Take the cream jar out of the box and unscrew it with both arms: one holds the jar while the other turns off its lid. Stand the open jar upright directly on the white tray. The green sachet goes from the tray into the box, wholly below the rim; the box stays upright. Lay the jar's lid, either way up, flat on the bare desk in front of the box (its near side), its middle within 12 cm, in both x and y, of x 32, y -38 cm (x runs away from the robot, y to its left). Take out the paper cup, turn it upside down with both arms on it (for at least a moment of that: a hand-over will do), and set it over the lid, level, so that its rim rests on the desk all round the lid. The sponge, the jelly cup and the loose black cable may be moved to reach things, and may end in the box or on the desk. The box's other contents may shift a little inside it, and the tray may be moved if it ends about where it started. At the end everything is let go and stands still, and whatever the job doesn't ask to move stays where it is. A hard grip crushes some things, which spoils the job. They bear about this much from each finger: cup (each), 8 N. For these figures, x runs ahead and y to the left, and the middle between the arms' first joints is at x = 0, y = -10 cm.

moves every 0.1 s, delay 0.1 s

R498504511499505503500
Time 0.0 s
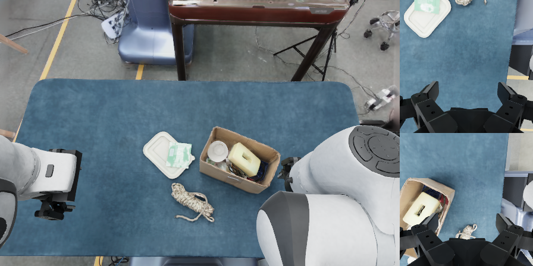C568 R557643267502600497498497400085e552557152 L429640272502600502501502400085e428558152

R496509523498510506500
R493514536496515509500
R493520546494518512500
R496519541494515510500
R497522545493516510500
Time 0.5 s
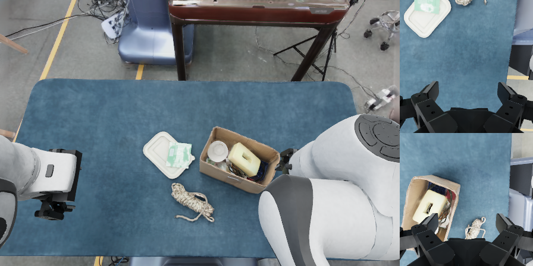C568 R554645276492600498485496401085e553554160 L429640272502600502501502400085e428558152

R496522546493518511500
R497517538494515509500
R497517541494516510500
R496518544494517510500
R495518543495517510500
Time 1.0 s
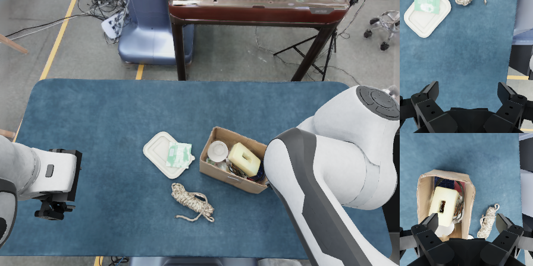C568 R553650289480598495467489406085e554550178 L429640272502600502501502400085e428558152

R496520541495516509500
R495524532495512507500
R495526523496509505500
R495525516497506504500
R496518510498504503500
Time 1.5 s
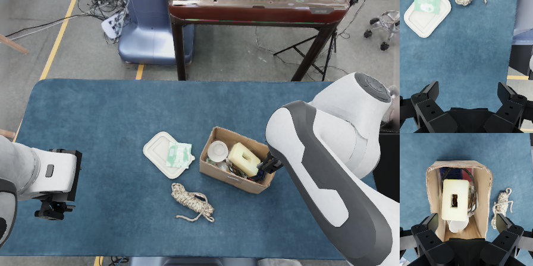C568 R551657298472596495456483412085e555550191 L429640272502600502501502400085e428558152

R496515507498503502500
R495513505499502502500
R495513505
R494514504
R493516503
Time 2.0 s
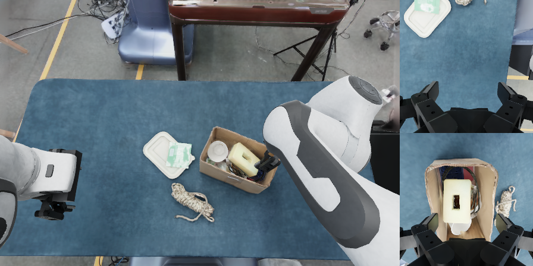C568 R551660299471595495455482413085e555550194 L429640272502600502501502400085e428558152

R493517502
R492517501
R493514501
R494511501
R495508501
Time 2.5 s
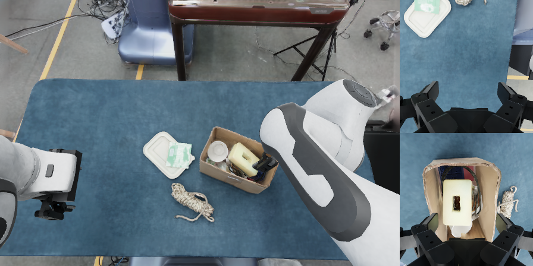C568 R550663299471595495454481413085e555550196 L429640272502600502501502400085e428558152

R495507502
R496507501
R497506501
R498504501
R500501500
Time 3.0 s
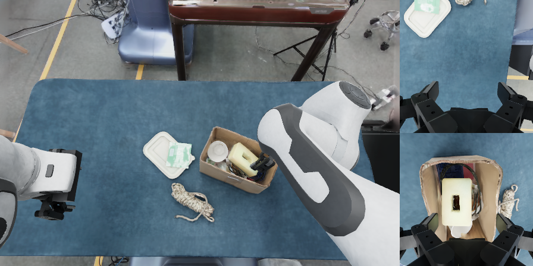C568 R549665300470595495454480413085e555551197 L429640272502600502501502400085e428558152

hold
R500498500
R500498500
R501498500
R501498500
R501498500
R501498500
R501498500
R501498500
R500498500
R500498500
R500498500
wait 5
R497509498501501499460
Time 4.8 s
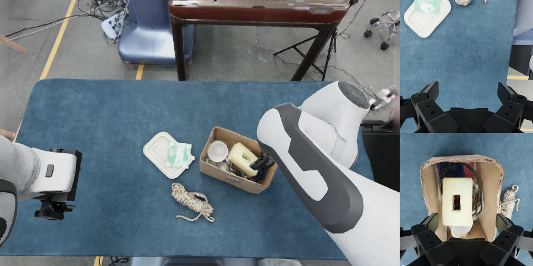C568 R549665300470595495455481413085e555551198 L429640272502600502501502400085e428558152

R495518497502501499460
R492527497503502499460
R489534496503502498470
R489534496502501498486
R490532498501500498495
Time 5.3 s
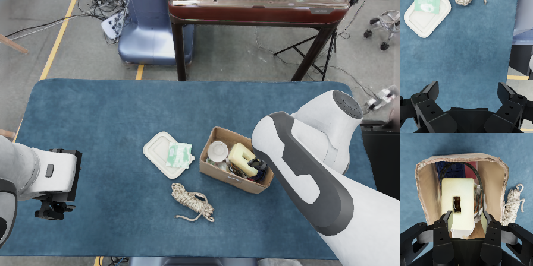C568 R547671299471596499452484414039e554551198 L429640272502600502501502400085e428558152

R492529500
R493526502
R494525503
R494524503
R494520502
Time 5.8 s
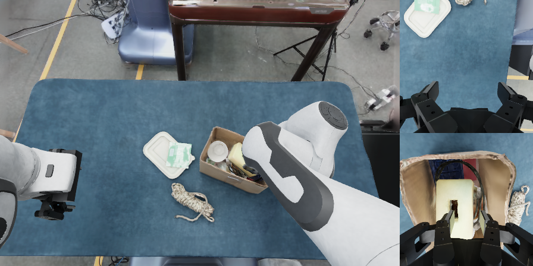C568 R545677299471596499452485414039e554551201 L429640272502600502501502400085e428558152

R494520501
R494519501
R494519501
R494519500
R494519500
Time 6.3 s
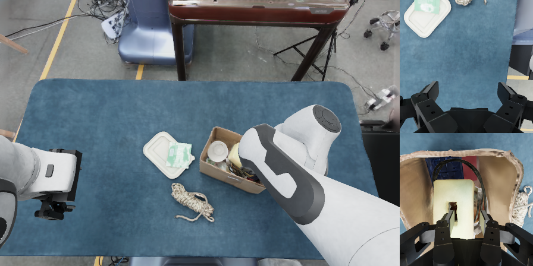C568 R544680299471596499452485414039e554552203 L429640272502600502501502400085e428558152

R494519500
R495516500
R496514501
R496512501
R497511501
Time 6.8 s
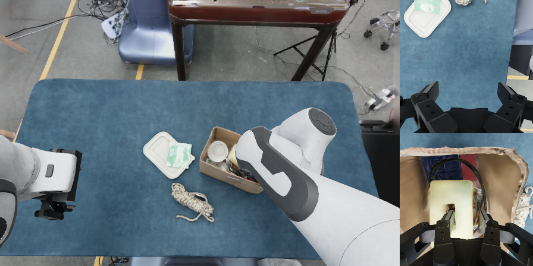C568 R543683298471596499452485414039e553552205 L429640272502600502501502400085e428558152

R497510501
R497510501
R497510501
R498508501
R499504501
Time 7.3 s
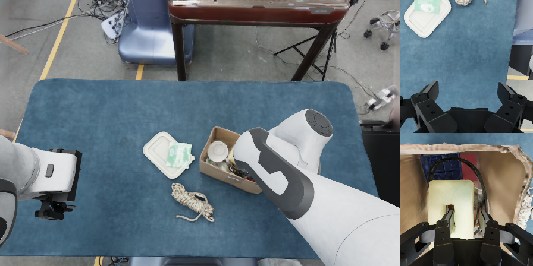C568 R542685298472596499452485413039e553552206 L429640272502600502501502400085e428558152

hold
R500498501
R500497501
R500497501500501501467
R500497501500501501467
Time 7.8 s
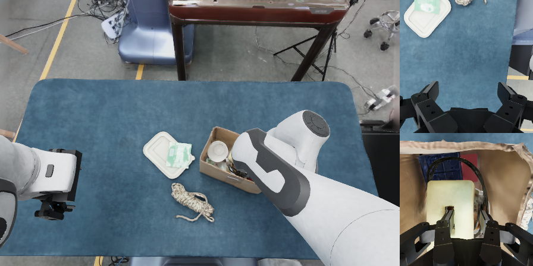C568 R542686298472596499452485413038e553553207 L429640272502600502501502400085e428558152

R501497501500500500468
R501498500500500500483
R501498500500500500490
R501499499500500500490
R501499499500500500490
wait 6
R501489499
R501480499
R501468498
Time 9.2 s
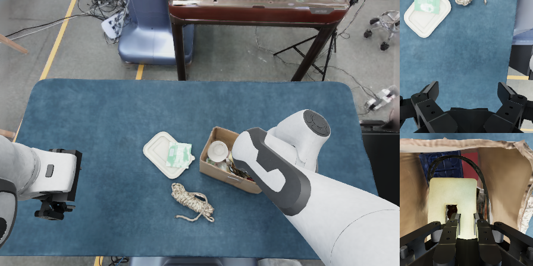C568 R542685299471596499452485413017e553552206 L429640272502600502501502400085e428558152

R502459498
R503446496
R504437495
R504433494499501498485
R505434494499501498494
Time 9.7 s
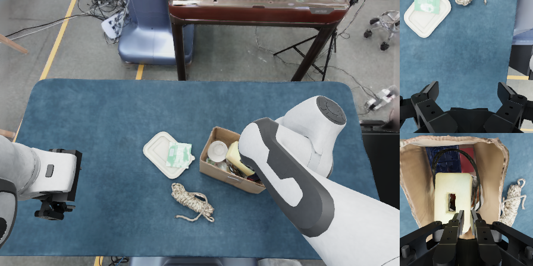C568 R541669300469595499454484413008e554551197 L429640272502600502501502400085e428558152

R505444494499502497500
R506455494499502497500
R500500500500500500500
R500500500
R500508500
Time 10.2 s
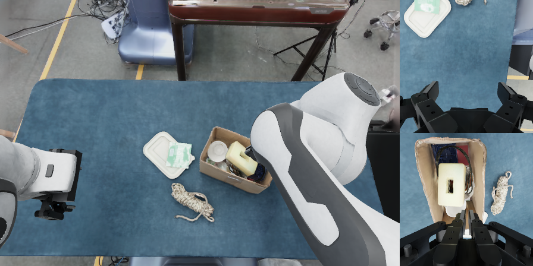C568 R540652299469595500454485412006e554550186 L429640272502600502501502400085e428558152

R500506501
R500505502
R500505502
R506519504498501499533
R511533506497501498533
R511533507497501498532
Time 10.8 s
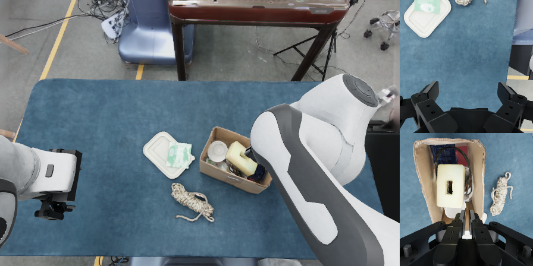C568 R541653299469595500454485413013e554550188 L429640272502600502501502400085e428558152

R513542508496501497520
R513546509496501497507
R509547508497501497500
R504546506498500497500
R500541504
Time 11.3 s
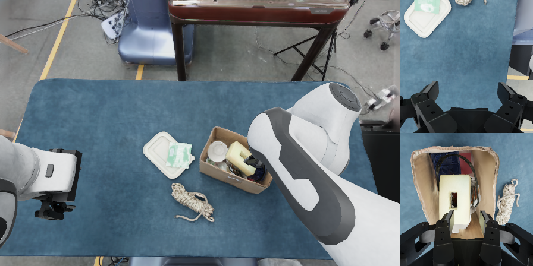C568 R544666300470595496452482414039e554550196 L429640272502600502501502400085e428558152

R495535502
R492528502
R490523501
R489521501
R490520501
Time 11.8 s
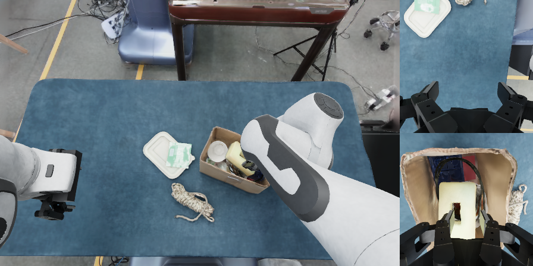C568 R544677300472596495452481414039e554552204 L429640272502600502501502400085e428558152

R492517502
R492516501
R492515501
R492515501
R491516500
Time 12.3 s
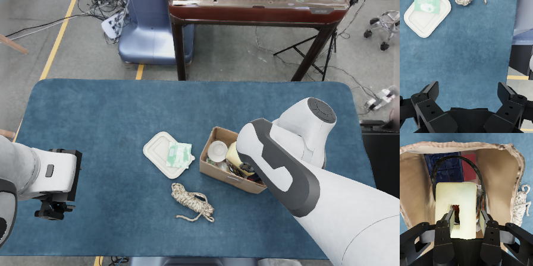C568 R543680300472596495452481414039e554552206 L429640272502600502501502400085e428558152

R491516500
R491516500
R493514500
R494511501
R495508501
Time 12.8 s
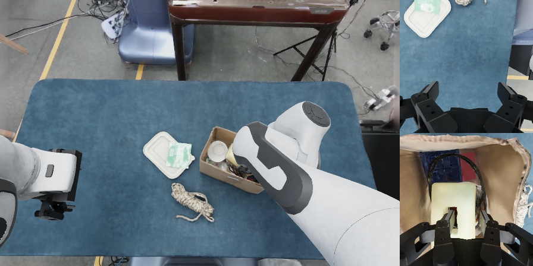C568 R542683299472596495453481414039e553553207 L429640272502600502501502400085e428558152

R495507502
R495506502
R495506502
R495506501
R496505501
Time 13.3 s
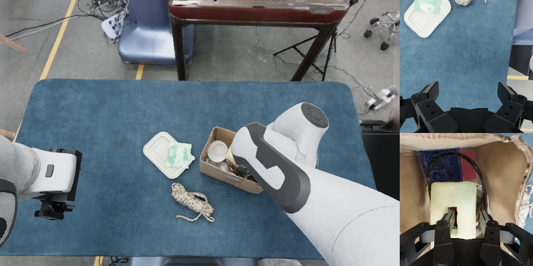C568 R541684300472596495452482414039e553553208 L429640272502600502501502400085e428558152

R498503500
hold
hold
hold
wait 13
R501499500500500500467
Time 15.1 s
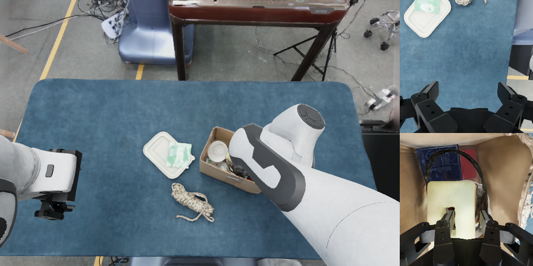C568 R540685300472596495452482414039e553553209 L429640272502600502501502400085e428558152

R501499500500500500467
R501499500500500500468
R501499500500500500483
R501499500500500500489
R501499500500500500490
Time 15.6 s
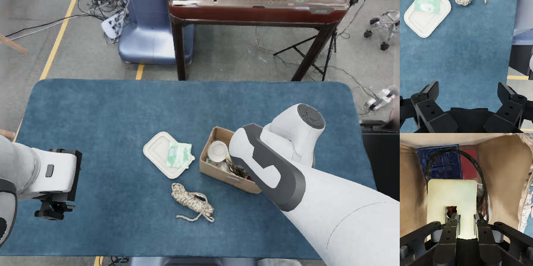C568 R540685300472596496452482414017e553553208 L429640272502600502501502400085e428558152

R501499499500500500490
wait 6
R500491499
R500482499
R500470498
R500461498
R502449498
R503440498
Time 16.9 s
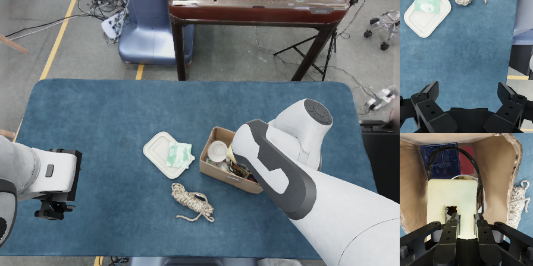C568 R539675300470595496453482413017e553552202 L429640272502600502501502400085e428558152

R504436498
R504437498499501498490
R504447498499501497490
R505458498498502497490
R505476499498502496490
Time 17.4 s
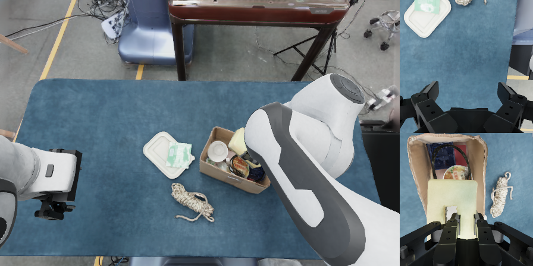C568 R539652299469595497454482413017e554550190 L429640272502600502501502400085e428558152

R505490500498501496490
R505500500498501496490
R505504500497501497490
R505504500497501497490
R505504501497501497490
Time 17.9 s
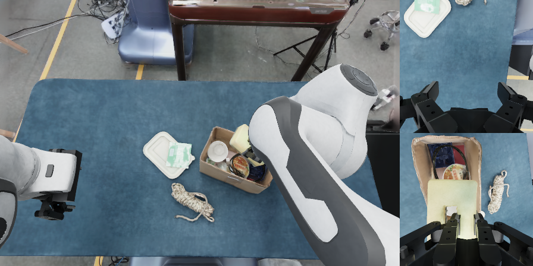C568 R539649299469595497454482413017e554550187 L429640272502600502501502400085e428558152

R504504502498501497490
R502503503
R501502504
R499502504
R499502504
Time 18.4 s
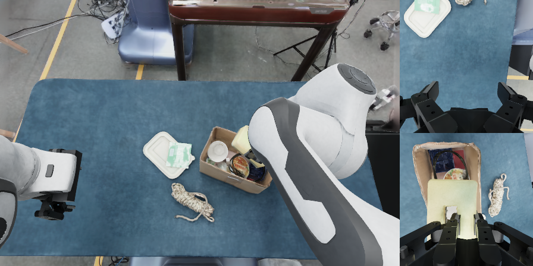C568 R540650299472596496452482414017e554550188 L429640272502600502501502400085e428558152

R499502503
R499502501
hold
hold
R499499499
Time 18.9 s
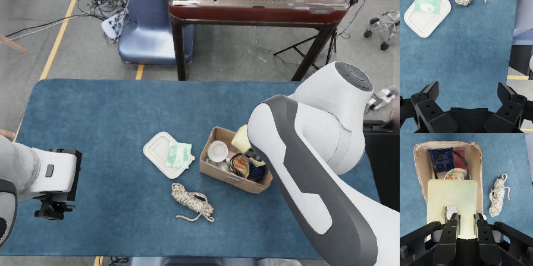C568 R540650299472596495452481414017e554550190 L429640272502600502501502400085e428558152

R499498499
R499498499
R499499499
R499499499
R499499499
R499499499
R499499499
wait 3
R515500500500499496490
R530501501500498492490
R532500502500498492490
R541500503500499492490
R546501504500499491490
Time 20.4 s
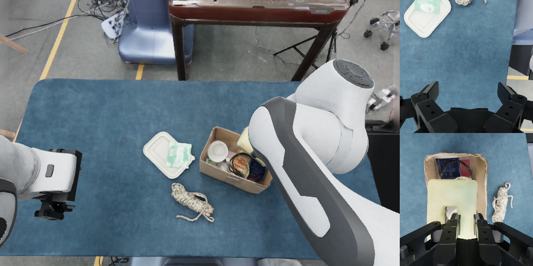C568 R547650300480598495454486413017e554550190 L429640272502600502501502400085e428558152

R552502504500498489490
R539503503500499492490
R539504504499498492490
R541505505499498492490
R548505507499497490490
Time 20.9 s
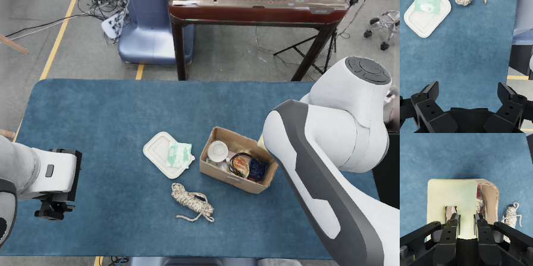C568 R562650299493600494454492412017e554550190 L429640272502600502501502400085e428558152

R538506507499498493490
R540507508499497492490
R543508509499497491490
R549509510499496490490
R538508510500497493490
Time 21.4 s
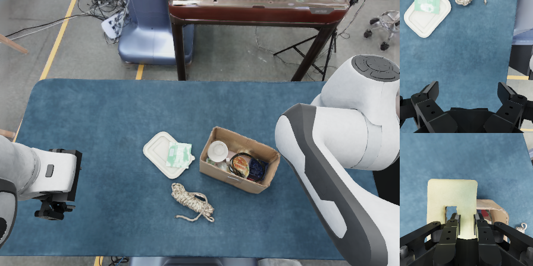C568 R577650299507600493456497410017e555550191 L429640272502600502501502400085e428558152

R539513511500497493490
R542517511500496492490
R539517511500496492490
R537527510500497493490
R534535509500497494490
